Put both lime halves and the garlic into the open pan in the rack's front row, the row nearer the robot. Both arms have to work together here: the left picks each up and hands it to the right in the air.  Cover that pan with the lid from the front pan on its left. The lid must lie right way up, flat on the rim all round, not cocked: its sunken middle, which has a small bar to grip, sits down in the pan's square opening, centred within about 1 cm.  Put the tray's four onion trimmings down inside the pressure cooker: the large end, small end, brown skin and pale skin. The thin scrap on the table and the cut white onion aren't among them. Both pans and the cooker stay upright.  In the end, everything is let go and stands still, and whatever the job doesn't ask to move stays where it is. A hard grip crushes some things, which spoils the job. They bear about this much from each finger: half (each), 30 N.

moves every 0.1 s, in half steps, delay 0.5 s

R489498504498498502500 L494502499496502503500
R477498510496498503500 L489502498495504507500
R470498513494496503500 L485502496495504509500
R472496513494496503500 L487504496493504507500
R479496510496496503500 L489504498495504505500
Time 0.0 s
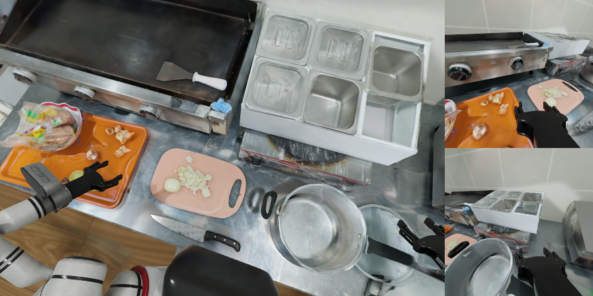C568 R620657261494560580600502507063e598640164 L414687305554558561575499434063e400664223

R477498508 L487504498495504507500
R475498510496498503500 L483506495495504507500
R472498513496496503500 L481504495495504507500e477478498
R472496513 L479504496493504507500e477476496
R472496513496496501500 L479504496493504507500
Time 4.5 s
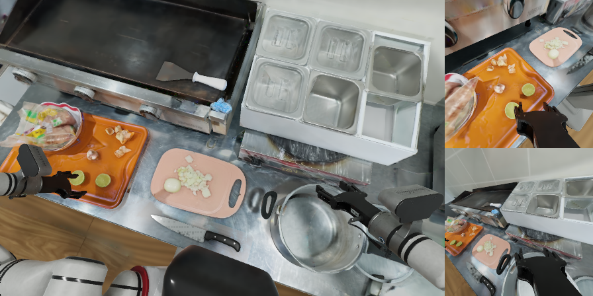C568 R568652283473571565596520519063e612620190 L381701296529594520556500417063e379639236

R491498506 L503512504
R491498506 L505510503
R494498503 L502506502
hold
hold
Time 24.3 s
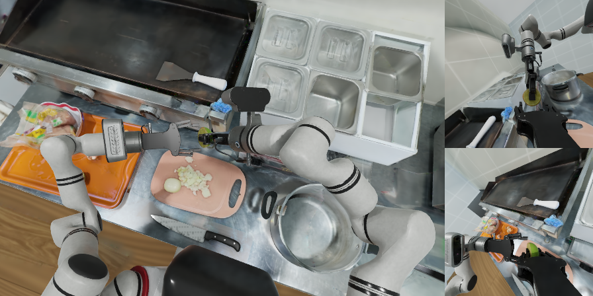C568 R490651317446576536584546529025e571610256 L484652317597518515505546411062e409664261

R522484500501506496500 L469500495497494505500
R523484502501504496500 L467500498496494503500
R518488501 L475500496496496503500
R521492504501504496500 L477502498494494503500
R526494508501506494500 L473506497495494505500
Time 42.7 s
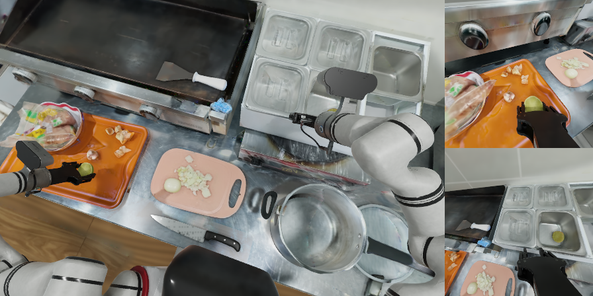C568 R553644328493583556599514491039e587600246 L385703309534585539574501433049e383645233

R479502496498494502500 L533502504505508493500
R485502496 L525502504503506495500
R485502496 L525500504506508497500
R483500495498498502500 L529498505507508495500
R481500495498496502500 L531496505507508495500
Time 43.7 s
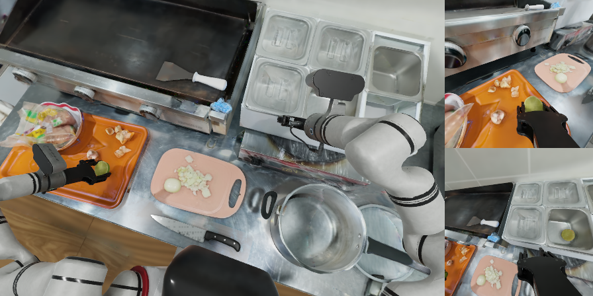C568 R545644326487583554598518496039e585600247 L399703311547578541563503423049e386651233

R483502497 L529490503505508495500
R483502495499498504500 L533488502505508495500
R483500495499496504500 L531488505507508495500
R483500495 L531488505507508495500
R483502497498496502500 L531490503505508495500
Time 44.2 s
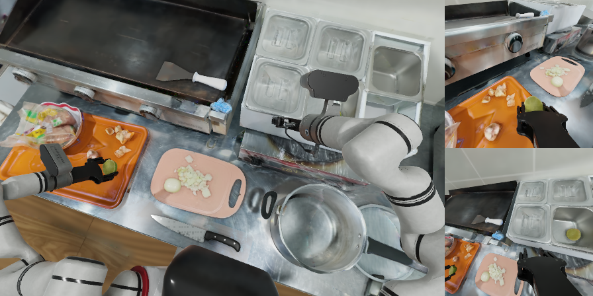C568 R541644325484583553598520499039e584601247 L406702312552574542557505418049e387653233

R481502497 L531488505505508495500
R486500498 L521492503505506495500
R487500496500498502518 L521490503505506495500
R485502496498496502518 L525488502505506495500
R483502497498498502512 L529484503505508495500
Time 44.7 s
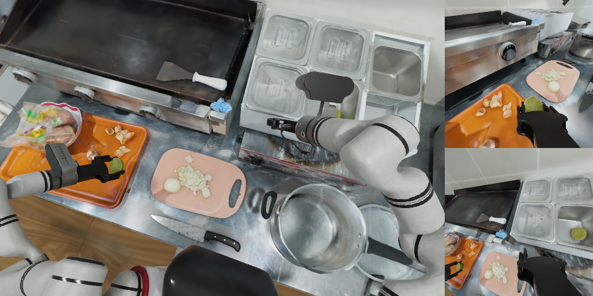C568 R537644324480583552598522502039e584601248 L413699313558570541552507415049e388654234

R483502495498498502500 L529484503505506495500
R483502495500496502500 L529482503505506495500
R483500497501496504500 L529482503505508495500
R483502497 L527482503507508495500
R485502496498498502500 L525486504505506495500
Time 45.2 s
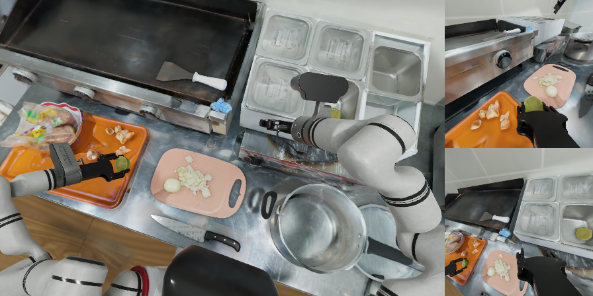C568 R534644324478583552597524504056e583601248 L418697313563566541547509412049e389655235

R485502495 L525486502505506495500
R485500495498496502500 L527482501505506495500
R483500495 L527480501505506495500
R483502497498498502500 L527480503505506495500
R483502497498496502500 L527482503505506495500
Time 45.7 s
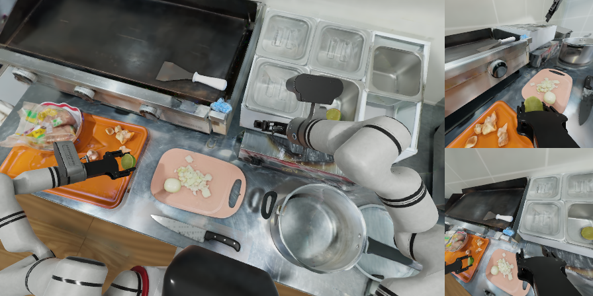C568 R531644323475582551596526506057e583602249 L425693314567562540542512410049e390656236

R483502497 L527480501507506495500
R483500497499498504500 L527480501505506495500
R483500497 L525484502505506495500
R485500495500496502500 L525482502505506495500
R483500495 L525482502505506495500
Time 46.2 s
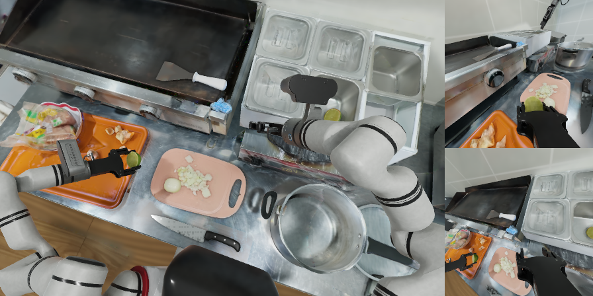C568 R527644322472582550596527508057e582602249 L431688314572558539538514409049e391657237

R483500495498496502500 L527480501505506495500
R483502497 L527480501505506495500
R483502497499498504500 L527480501505506495500
R483502497 L525480502505506495500
R485502495498496502500 L525478502505506495500
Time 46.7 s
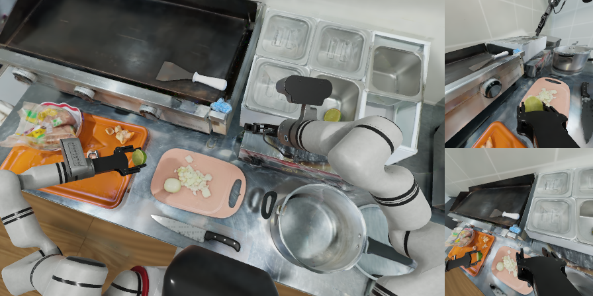C568 R524644321470582549595529510057e581603250 L436685315575554538535517408049e392658238

R485500495 L523480502505506495500
R483500497500498502500 L524482500505506495500
R483500497498498502500 L524482500505506495500
R485502496498496502500 L527480501505506495500
R485500495e495512505 L527480501505506495500
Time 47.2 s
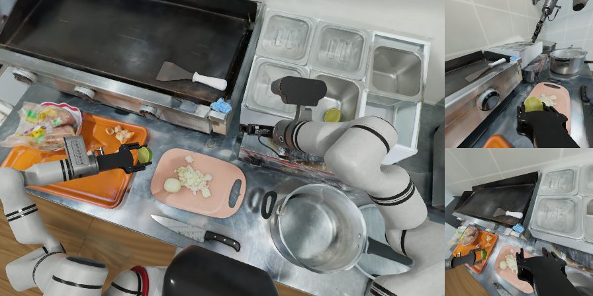C568 R520644320467581548594531512057e580603250 L443679315579549536530520407049e393659240

R483500495501498504500 L527478501505506495500
R483504495498496502500 L527480501505506495500
R485504496 L527480501507506495500
R485502496498498502500 L523482502505506495500
R485502495 L523482502505506495500
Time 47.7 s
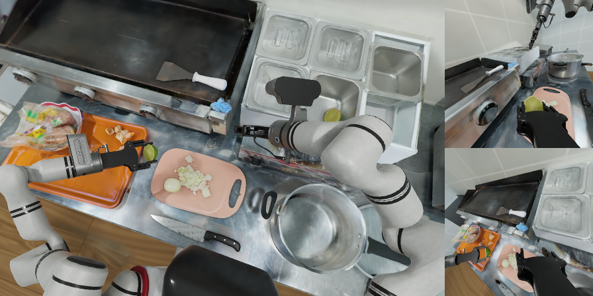C568 R517644320464581546593533514057e579603251 L448675315583545534526523406049e395660242

R485502495498498502500 L525482502506506497500
R483500495500496502500 L527480501505506495500
R483500495501496504500 L527480501505506495500
R483500495 L526480500505506495500
R485502496498496502500 L528480499505506495500
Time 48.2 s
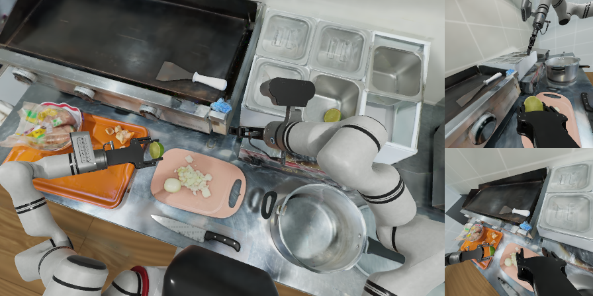C568 R513644319462581545592535516057e578605252 L454670316586540532522527406049e396660245

R483502497 L529480501505506495500
R483500497498498502500 L525482502505504495500
R483500495498498502500 L525482502505504495500
R485500495499496504500 L527484501505506495500
R483500495 L527482501505508495500
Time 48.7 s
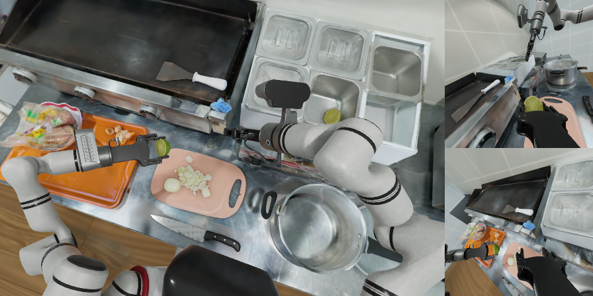C568 R510644318459580544591537518057e577606252 L460666316588536529518530407049e397661248

R485502496 L527482501505506495500
R483502497498496502500 L527482501505506495500
R483502497 L528482499505506495500
R483502495498498502500 L529480501505506495500
R485500495500496502500 L524482500505506495500
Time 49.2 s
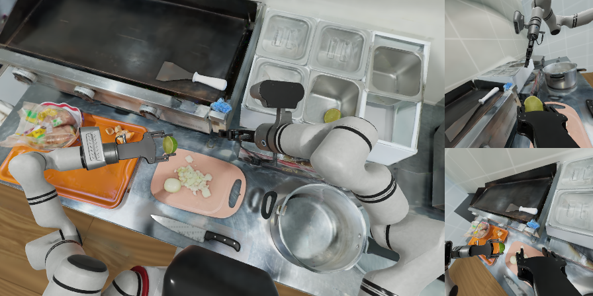C568 R506643317456579543590539521057e576606253 L466661316591532527515534407049e399662250

R485500495 L525486502505506495500
R483500497499496504500 L529488501505506495500
R483500495 L531488503505506495500
R485502496498498502500 L527490503505506495500
R485502496498496502500 L525490502505506495500
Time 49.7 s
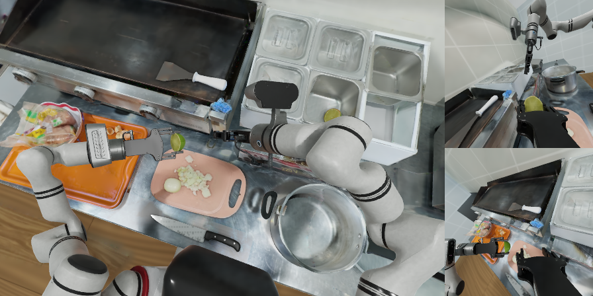C568 R503643316454579541589540523057e575606254 L472657316593528523512538408049e402662254

R485500496 L523490502503504495500
R487500496500498502500 L521492503503504495500
R489500496500498502500 L519494503
R491502497498498502500 L516494501504504497500
R491502497 L516494501
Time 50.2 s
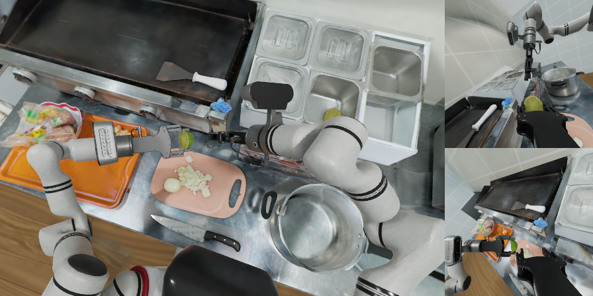C568 R500643315451578540587542525057e574607254 L478654317595523520508542410049e405663257

R491500497 L514496500
R491500497500498502500 L513498502502502498500
R494500499 L511500502
R496502499 L513502502
R496502499498498502500 L513500502
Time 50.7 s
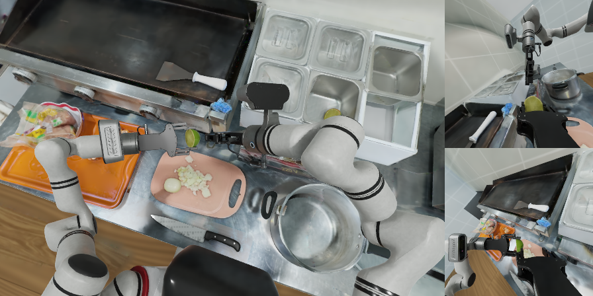C568 R498643315449577539586543526057e573608255 L483652317596520517507544411049e407663259

R495502497 L513500502
R496502499 L513500502502502500500
R496500499500498500500 L512502500
R494500499 L511502502
R493500497500498502500 L511500502
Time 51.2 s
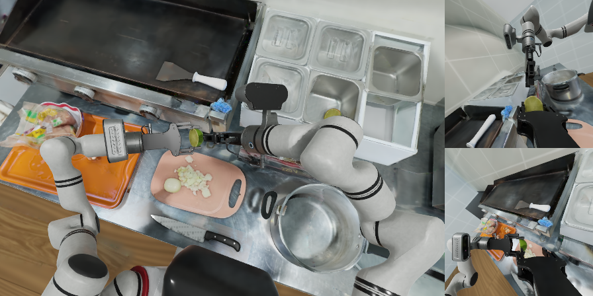C568 R496643314448576538585544527057e573608255 L485652317597519516506545411049e408664260

R493500497 L513500502502502498500
R496500499498498502500 L513500502
L510502500
L506500501
hold
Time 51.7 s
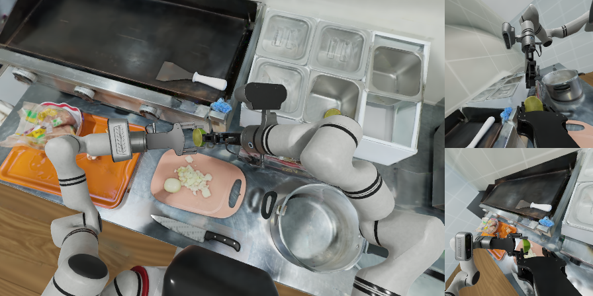C568 R496643314447576538585545528057e573608255 L488652318597519516505546411049e410664261

hold
hold
hold
hold
R487518508
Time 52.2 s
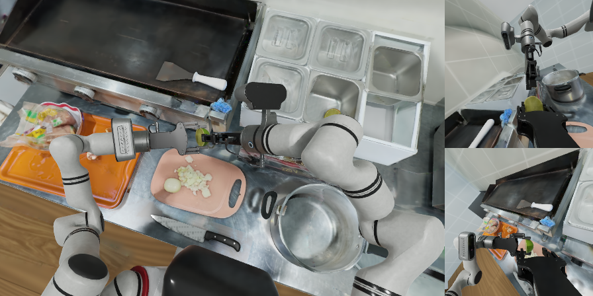C568 R495643314446576537584546529057e573609255 L489652318597518515505546412049e411664261

R478532514
R482528511
R486522511
R486522511
R485522509
R489518508
R491514508
R493512507
R493512507
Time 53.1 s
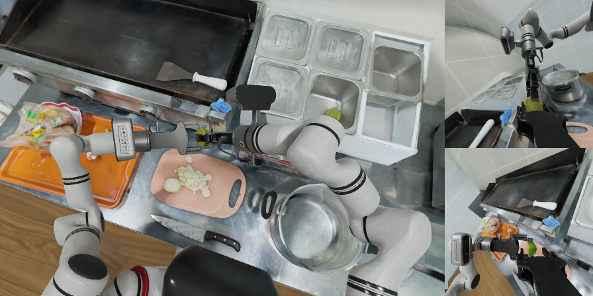C568 R491649316446576536584546529057e570612256 L490652318597518515505546412049e411664261

R493512507
R493512505
R497508505
R498504502500500500494
R500502502500500500494
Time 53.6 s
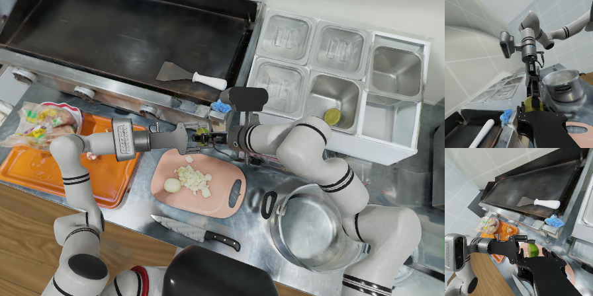C568 R488652318446576536584546529057e568614257 L490652318597518515505546412049e411664261

R500502502502500500487
R500502502500500500487
R502502502500500498487
R502502500500500498487
R500500500500500500487
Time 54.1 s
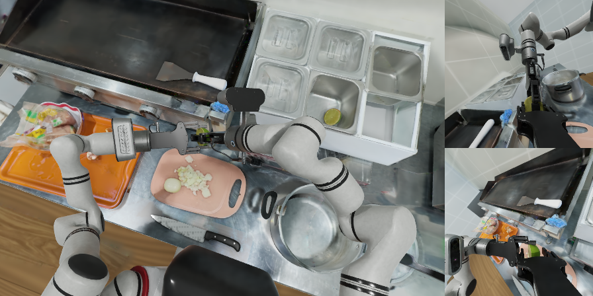C568 R487654319446576536584546529054e567614257 L490652318597518515505546412049e411664261

R500500500500500500487
R498498498500500500487
R498498498500498500487
R498498498500498502487
R498498498500500502494
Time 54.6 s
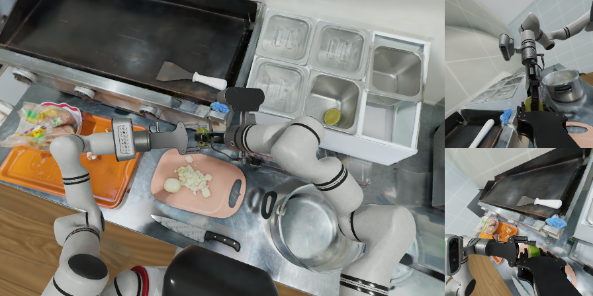C568 R487654319446576536584546529032e567614257 L490652318597518515505546412049e411664261

R498498498500500500494
R498498498500500500494
R498498498500500500504
hold
hold
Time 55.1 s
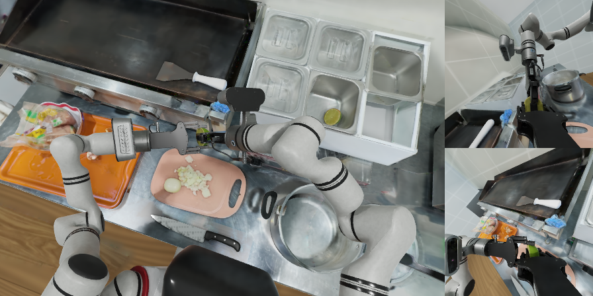C568 R488655319446576536584546529027e567614257 L490652318597518515505546412049e411664261

L498502500500500500514
L498502500500500500514
L500500500500500500510
R507502507
R505502505
R503502504
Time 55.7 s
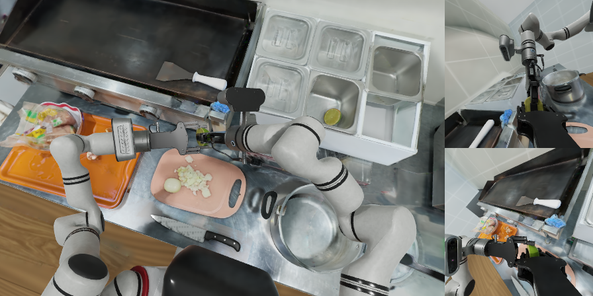C568 R487654319446576536584546529027e567614257 L490652318597517515505546412051e411664261

hold
R506494497 L487498498
R511488494 L477496496
R513482492 L469494497
R515484493 L469494495
